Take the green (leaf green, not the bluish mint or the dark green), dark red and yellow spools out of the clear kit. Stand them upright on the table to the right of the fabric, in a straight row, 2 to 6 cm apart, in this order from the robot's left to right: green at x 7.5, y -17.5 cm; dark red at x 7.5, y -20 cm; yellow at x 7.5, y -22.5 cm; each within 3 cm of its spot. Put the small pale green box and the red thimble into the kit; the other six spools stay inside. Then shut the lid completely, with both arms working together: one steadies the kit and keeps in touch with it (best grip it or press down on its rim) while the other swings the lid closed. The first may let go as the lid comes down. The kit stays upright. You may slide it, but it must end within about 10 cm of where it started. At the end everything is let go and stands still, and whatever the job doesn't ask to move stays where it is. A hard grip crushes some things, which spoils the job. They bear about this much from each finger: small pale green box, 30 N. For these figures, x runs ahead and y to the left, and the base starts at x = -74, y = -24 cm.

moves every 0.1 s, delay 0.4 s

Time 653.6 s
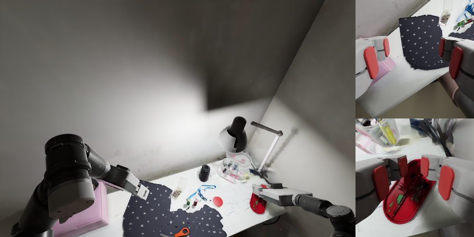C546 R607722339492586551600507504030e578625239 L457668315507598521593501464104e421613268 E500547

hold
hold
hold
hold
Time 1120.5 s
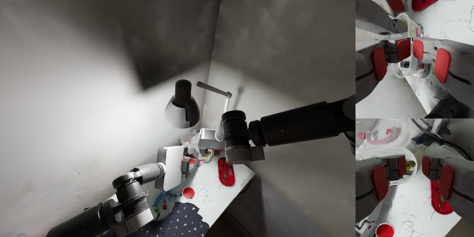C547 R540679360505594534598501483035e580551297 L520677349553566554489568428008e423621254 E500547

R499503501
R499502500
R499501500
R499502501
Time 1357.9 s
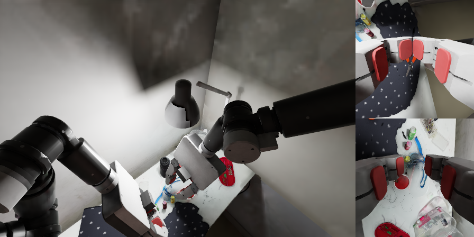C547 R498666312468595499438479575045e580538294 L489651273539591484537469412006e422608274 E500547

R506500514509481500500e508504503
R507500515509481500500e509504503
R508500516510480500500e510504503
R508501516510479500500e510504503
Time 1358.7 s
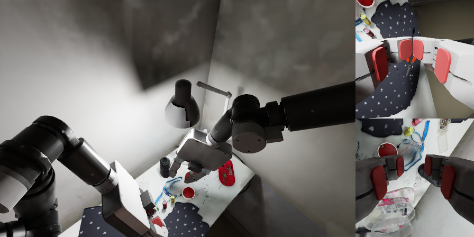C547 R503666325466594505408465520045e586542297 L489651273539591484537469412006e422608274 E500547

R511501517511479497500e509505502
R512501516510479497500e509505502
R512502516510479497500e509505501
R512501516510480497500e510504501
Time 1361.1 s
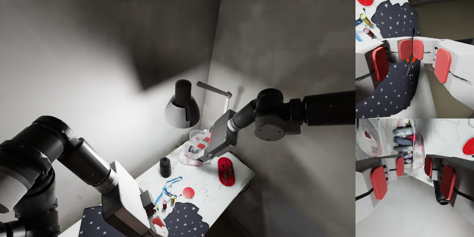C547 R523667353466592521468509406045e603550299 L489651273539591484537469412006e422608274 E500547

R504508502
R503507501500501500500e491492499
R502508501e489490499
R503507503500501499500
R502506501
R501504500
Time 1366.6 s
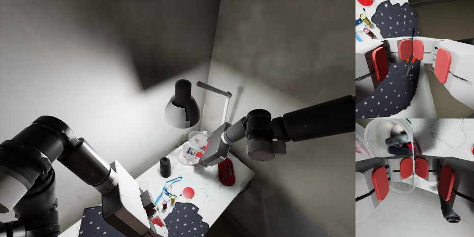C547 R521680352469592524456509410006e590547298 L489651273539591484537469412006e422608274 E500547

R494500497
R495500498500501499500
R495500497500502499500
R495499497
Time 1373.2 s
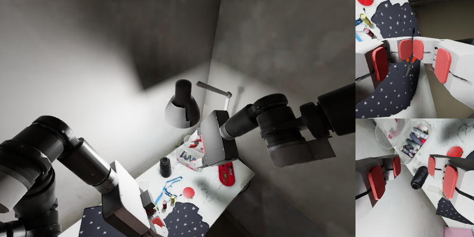C547 R515651340473591531511535407059e587521287 L489651273539591484537469412006e422608274 E500547

R505497502504493497500
R504497503504493497500
R505496504504492497500
R507496507506491496500
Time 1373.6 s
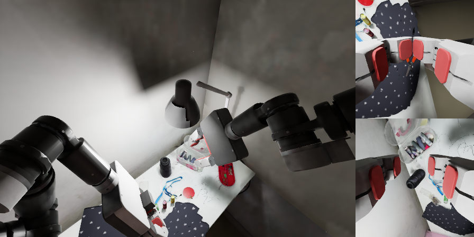C547 R518647340473590533532541415059e589518285 L489651273539591484537469412006e422608274 E500547

R509497510507491496500
R507498508505493497500
R506500509504495498500
R506500511505495498500
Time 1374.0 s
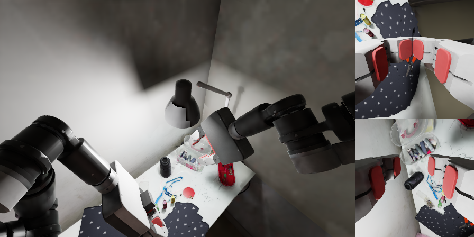C547 R520646342474589536545545422059e591516284 L489651273539591484537469412006e422608274 E500547

R507500512506496498500
R505501510505496499500
R505503509504498500500
R506503511503500501500
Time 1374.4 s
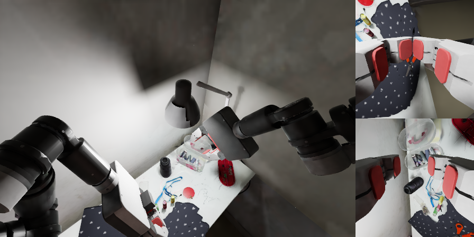C547 R523645346473587541555549432059e593516284 L489651273539591484537469412006e422608274 E500547

R506504511503499501500
R506504512504499500500
R506504512504499500500
R505504510504500501500
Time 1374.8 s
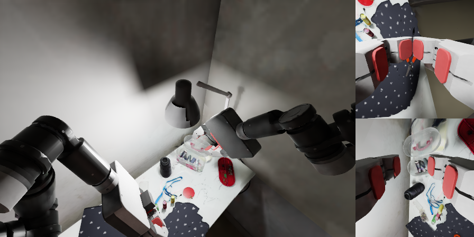C547 R525646351472584546558553438059e597519286 L489651273539591484537469412006e422608274 E500547

R505506509503501502500
R506507509503502502500
R507508509503502502500
R507508509503501503500
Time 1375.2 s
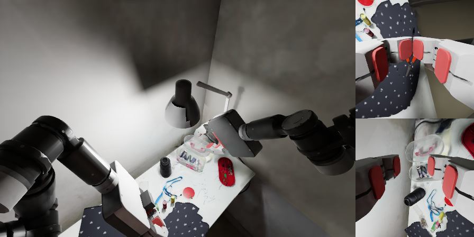C547 R527647356471581551558557442059e603525290 L489651273539591484537469412006e422608274 E500547

R507508509503502503500
R506507507502502502500
R505508504502502502500
R507511504502503504500
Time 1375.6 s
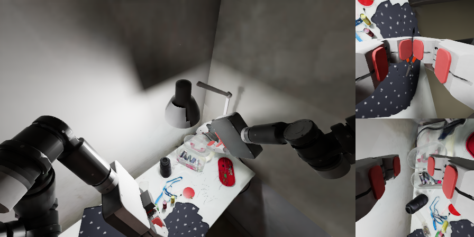C547 R530650360469577555555562444059e608532292 L489651273539591484537469412006e422608274 E500547

R507512503502502504500
R509512503502503504500
R507511503502502503500
R506511500501502503500
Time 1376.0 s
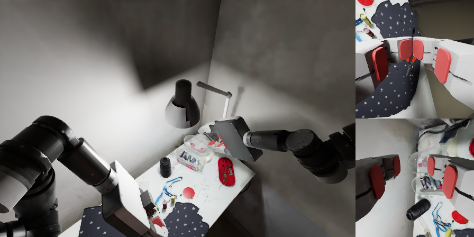C547 R532653363468574559551566445059e613540294 L489651273539591484537469412006e422608274 E500547

R505512497501502504500
R505512496501502504500
R506511496501502504500
R504508498
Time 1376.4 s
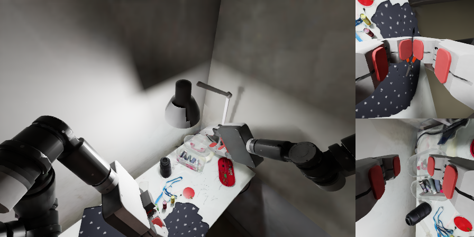C547 R534657364465570563545571446059e619550295 L489651273539591484537469412006e422608274 E500547

R504508497500501502500
R503507496
R503507496500501502500
R502506497
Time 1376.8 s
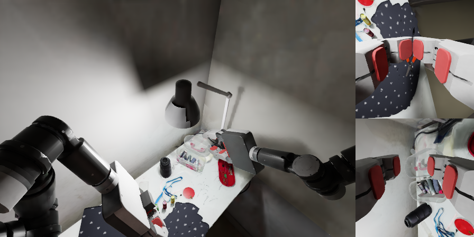C547 R536662363463567565539574446059e624557294 L489651273539591484537469412006e422608274 E500547

R502506497500501502500
R502505497
R502505497500501501500
R502504498
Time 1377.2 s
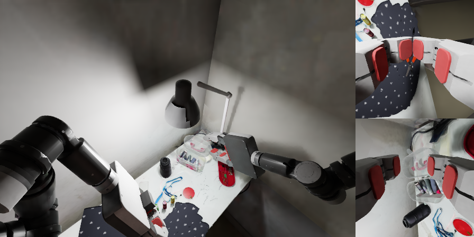C547 R537664362462566565536576445059e626561293 L489651273539591484537469412006e422608274 E500547

R501504497500500502500
R501503498
R503503498
R501502499500501501500
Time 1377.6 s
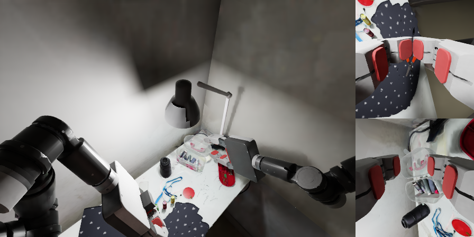C547 R538666361461565566534576445059e627564292 L489651273539591484537469412006e422608274 E500547

R501502499
R501502498
R500502499
R500502499500500501500
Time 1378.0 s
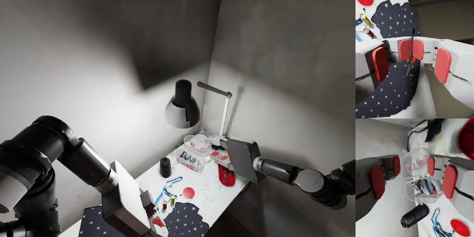C547 R538667360460564566532577445059e628566291 L489651273539591484537469412006e422608274 E500547

R501502499
R502502499
R501502499500501501500
R501502499
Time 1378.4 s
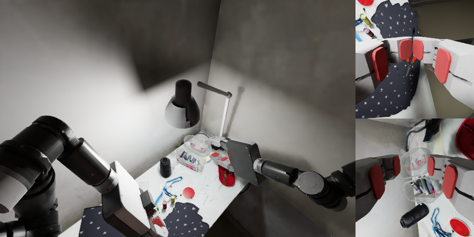C547 R538668360460563566531577445059e628567291 L489651273539591484537469412006e422608274 E500547

R501502498
R501502499
R500502499500500501500
hold
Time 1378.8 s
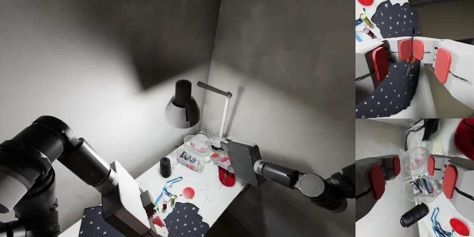C547 R539669359460563566530578445059e629568291 L489651273539591484537469412006e422608274 E500547

hold
hold
hold
L501500501e500501500
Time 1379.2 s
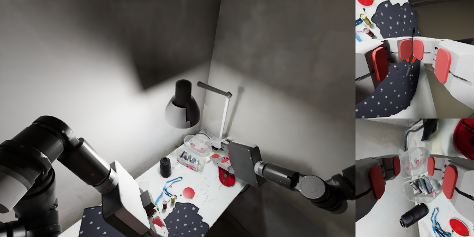C547 R539669359459562567529578445059e630569290 L489651273539591484537469412006e422608274 E500547

L505501504501501499500e500501499
L511503508503502498500e500501499
L516505513504503497500e501501499
L519506518506505497500e502501498
L521508522508506497500e503500498
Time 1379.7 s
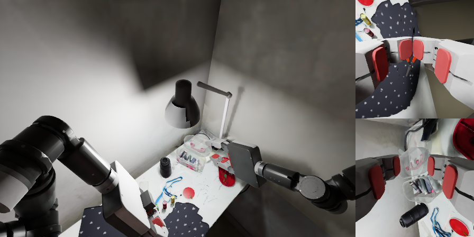C547 R539670359459562567529578445059e630569290 L489651274539591484536469412006e423608274 E500547

L522510527509506497500e503501498
L521512533511507497500e503501498
L520514538514509498500e503501498
L518515542516510500500e504500498
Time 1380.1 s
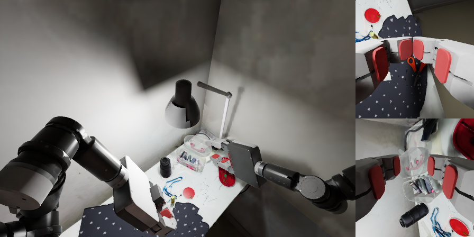C547 R539670359459562567529578445059e630569290 L497653281542590490529476408006e423608273 E500547

L516515545517511501500e505500498
L513515548519511502500e504501497
L510514549520512504500e503501497
L507513547520514505500e504500498
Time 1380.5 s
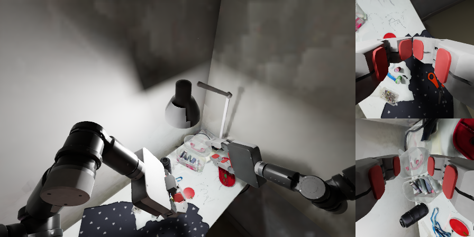C547 R539670359459562567529578445059e630569290 L506658297545589502516494401006e424608272 E500547

L504511545520514506500e503501497
L502509542519513508500e503500498
L503507537518513508500e504499499
L502505532516513508500e502500498
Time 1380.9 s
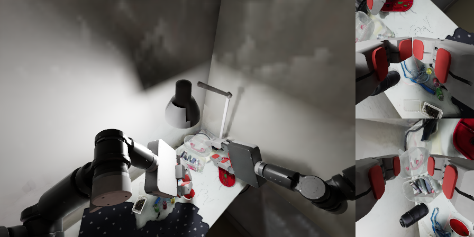C547 R539670359459562567529578445059e630569290 L511664318543588520496524403006e426608271 E500547

L501504527513511507500e503500498
L501502522511509506500e502500498
L500502515508507505500e501500499
L500501508504504503500e500500500
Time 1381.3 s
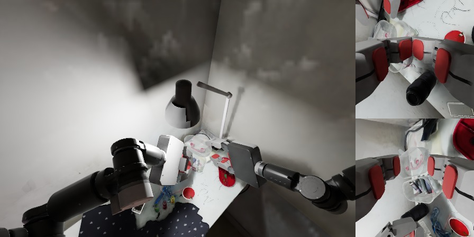C547 R539670359459562567529578445059e630569290 L512668336539584536473549417007e427608270 E500547

L500500502e500500500
hold
hold
hold
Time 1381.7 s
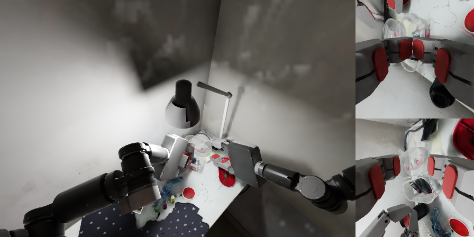C547 R539670359459562567529578445059e630569290 L513669344538582544458557429007e428608270 E500547

hold
R501504502 L499505501
R501507504500501500500 L499509501
R500507504 L498510501
R499507502 L499508500
R500507502500501500500 L499507500e502505491
R500507502 L499506500501499500500e503506491
